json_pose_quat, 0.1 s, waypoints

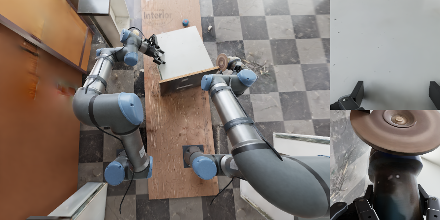R 611 -536 321, 81 -49 -33, 47 20 86, 58. L 751 -62 221, -5 -77 -64, -99 -5 13, 87. Camera 267 -24 975, 11 -3 -99, -5 -100 2
{"right": {"position": [0.611, -0.536, 0.321], "rotation": [0.555, 0.608, 0.543, 0.168], "gripper": 0.058}, "left": {"position": [0.751, -0.062, 0.221], "rotation": [0.334, 0.675, -0.603, 0.263], "gripper": 0.087}}

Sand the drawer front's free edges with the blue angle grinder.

{"right": {"position": [0.610, -0.535, 0.322], "rotation": [0.552, 0.608, 0.544, 0.173], "gripper": 0.016}, "left": {"position": [0.750, -0.062, 0.217], "rotation": [0.337, 0.675, -0.602, 0.262]}}
